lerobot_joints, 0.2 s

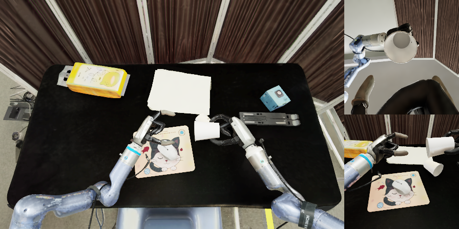R joints 21 -82 27 -87 -93 45 38, 425 -156 200, 2 99 -16, 98 1 21, 57, tips -19 87 127, -34 132 142, -31 77 86, -48 80 77, -59 83 58. L joints -45 -110 -18 -69 79 63 -46, 427 -11 207, -5 -97 24, 99 -1 15, 90, tips 12 78 132, 25 157 140, 27 84 83, 38 88 64, 54 84 56. Camera 223 -20 854, 37 2 -93, 2 -100 -1
{"right_j1.pos": 21.2, "right_j2.pos": -82.0, "right_j3.pos": 26.9, "right_j4.pos": -86.8, "right_j5.pos": -93.0, "right_j6.pos": 44.5, "right_j7.pos": 38.4, "right_grip.pos": 58, "right_thumb_x.pos": -19.3, "right_thumb_y.pos": 87.0, "right_thumb_z.pos": 126.7, "right_index_x.pos": -33.5, "right_index_y.pos": 132.1, "right_index_z.pos": 142.1, "right_middle_x.pos": -30.8, "right_middle_y.pos": 77.5, "right_middle_z.pos": 86.2, "right_ring_x.pos": -47.6, "right_ring_y.pos": 79.6, "right_ring_z.pos": 77.4, "right_little_x.pos": -58.7, "right_little_y.pos": 82.6, "right_little_z.pos": 57.5, "left_j1.pos": -44.6, "left_j2.pos": -110.0, "left_j3.pos": -18.1, "left_j4.pos": -68.6, "left_j5.pos": 79.3, "left_j6.pos": 63.4, "left_j7.pos": -46.1, "left_grip.pos": 89, "left_thumb_x.pos": 11.5, "left_thumb_y.pos": 77.8, "left_thumb_z.pos": 132.3, "left_index_x.pos": 25.4, "left_index_y.pos": 157.1, "left_index_z.pos": 140.4, "left_middle_x.pos": 27.1, "left_middle_y.pos": 83.6, "left_middle_z.pos": 82.7, "left_ring_x.pos": 37.8, "left_ring_y.pos": 87.7, "left_ring_z.pos": 63.6, "left_little_x.pos": 54.5, "left_little_y.pos": 83.7, "left_little_z.pos": 55.6}

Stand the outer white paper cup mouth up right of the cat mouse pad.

{"right_j1.pos": 21.5, "right_j2.pos": -83.1, "right_j3.pos": 27.4, "right_j4.pos": -87.6, "right_j5.pos": -92.3, "right_j6.pos": 44.8, "right_j7.pos": 39.2, "right_grip.pos": 55, "right_thumb_x.pos": -19.3, "right_thumb_y.pos": 86.9, "right_thumb_z.pos": 126.7, "right_index_x.pos": -33.5, "right_index_y.pos": 132.1, "right_index_z.pos": 142.1, "right_middle_x.pos": -30.8, "right_middle_y.pos": 77.5, "right_middle_z.pos": 86.2, "right_ring_x.pos": -47.6, "right_ring_y.pos": 79.6, "right_ring_z.pos": 77.4, "right_little_x.pos": -58.7, "right_little_y.pos": 82.6, "right_little_z.pos": 57.5, "left_j1.pos": -45.7, "left_j2.pos": -111.6, "left_j3.pos": -19.0, "left_j4.pos": -68.0, "left_j5.pos": 78.6, "left_j6.pos": 63.1, "left_j7.pos": -45.0, "left_grip.pos": 86, "left_thumb_x.pos": 11.5, "left_thumb_y.pos": 77.8, "left_thumb_z.pos": 132.3, "left_index_x.pos": 25.4, "left_index_y.pos": 157.1, "left_index_z.pos": 140.4, "left_middle_x.pos": 27.1, "left_middle_y.pos": 83.6, "left_middle_z.pos": 82.7, "left_ring_x.pos": 37.8, "left_ring_y.pos": 87.7, "left_ring_z.pos": 63.6, "left_little_x.pos": 54.5, "left_little_y.pos": 83.7, "left_little_z.pos": 55.6}
